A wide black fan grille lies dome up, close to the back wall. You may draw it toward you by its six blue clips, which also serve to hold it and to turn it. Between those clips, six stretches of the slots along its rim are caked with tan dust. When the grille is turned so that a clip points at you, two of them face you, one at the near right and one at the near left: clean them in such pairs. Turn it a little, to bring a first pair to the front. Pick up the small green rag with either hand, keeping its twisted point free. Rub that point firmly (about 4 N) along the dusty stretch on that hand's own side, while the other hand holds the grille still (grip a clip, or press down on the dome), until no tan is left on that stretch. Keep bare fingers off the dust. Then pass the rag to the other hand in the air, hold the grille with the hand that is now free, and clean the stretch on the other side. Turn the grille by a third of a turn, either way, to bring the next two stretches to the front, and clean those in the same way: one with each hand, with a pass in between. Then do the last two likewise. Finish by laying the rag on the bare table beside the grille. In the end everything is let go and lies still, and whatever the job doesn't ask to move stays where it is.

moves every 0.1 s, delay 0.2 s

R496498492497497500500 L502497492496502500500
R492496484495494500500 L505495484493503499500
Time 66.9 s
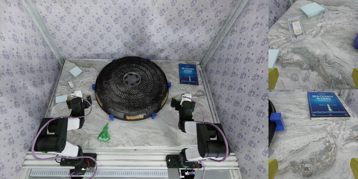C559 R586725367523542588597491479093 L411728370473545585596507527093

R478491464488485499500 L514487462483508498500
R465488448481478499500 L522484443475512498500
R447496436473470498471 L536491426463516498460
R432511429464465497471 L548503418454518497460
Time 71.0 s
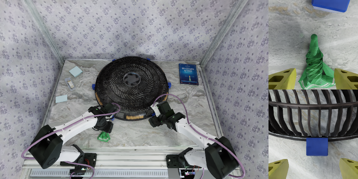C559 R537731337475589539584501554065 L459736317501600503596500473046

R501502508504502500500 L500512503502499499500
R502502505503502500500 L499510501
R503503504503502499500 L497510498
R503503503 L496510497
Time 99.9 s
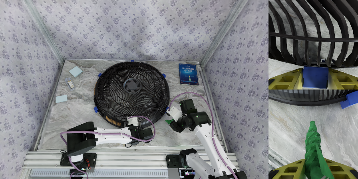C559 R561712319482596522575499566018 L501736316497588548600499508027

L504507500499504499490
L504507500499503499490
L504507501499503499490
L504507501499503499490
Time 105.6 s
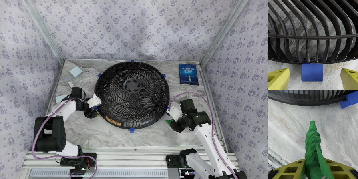C559 R561712319482596522575499566018 L440735350544587523551497414063

L499504501
L499507501
L499510502
L498514502
L499514500498500500460
L499515497497500500460
L499514496496500500460
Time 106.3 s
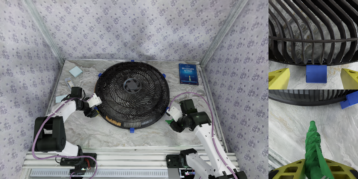C559 R561712319482596522575499566018 L440735351544586526551500414053

L499513496497500501473
L499513496497500501474
L499513496497500500474
L498513496497500500490
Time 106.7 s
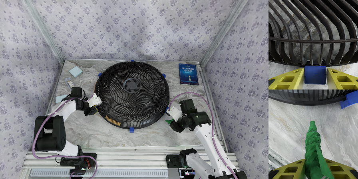C559 R561712319482596522575499566018 L440735351544586525551499414026

L499509496497500501490
L499506496497500501490
L499507491495493501490
L499508487494486501490
L504509474494474501490
L509509462492462502490
L517509455492454501490
L519509455493450500490
L523508460495448499490
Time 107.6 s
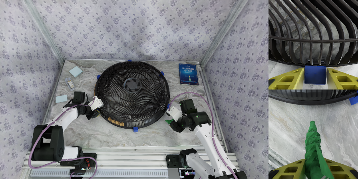C559 R561712319482596522575499566018 L446735343539586534564501423027

L525506465497447497490
L529505471498447496490
L531504474499447495490
L535504478500446494490
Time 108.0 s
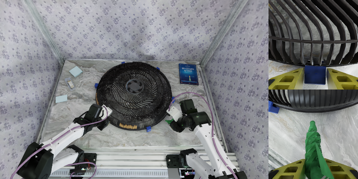C559 R561712319482596522575499566018 L460735331531586540579500439027

L541503480500446493490
L547501483500447492490
L550503483499448492490
L548504486499450492490
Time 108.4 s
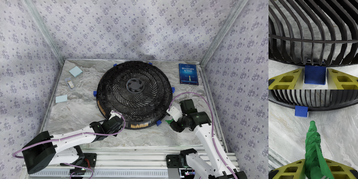C559 R561712319482596522575499566018 L477735323519586548593500464027

L500500500500500500490
L500500500500500500490
L482496501501505500490
L482497500500505500490
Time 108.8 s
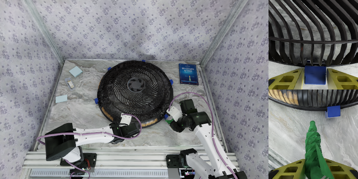C559 R561712319482596522575499566018 L491735320512587549598498480027

L487498500
L493498500
L493498500
L493498500
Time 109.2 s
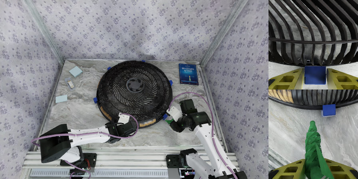C559 R561712319482596522575499566018 L488735320514587547597497476026

L494495499
L494492499
L497492500502493500490
L499492502503486499490
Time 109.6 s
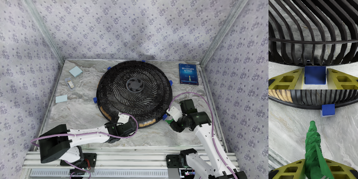C559 R561712319482596522575499566018 L487734320514587547597497476026

L507492502503477497490
L515492503504467495490
L518494504505462495490
L517495506505458494490
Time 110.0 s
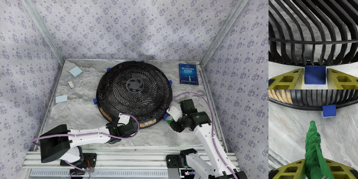C559 R561712319482596522575499566018 L490734318513588546598497479026

L510494508506462494490
L502493511507466495490
L494492511507473496490
L492492512508478497490
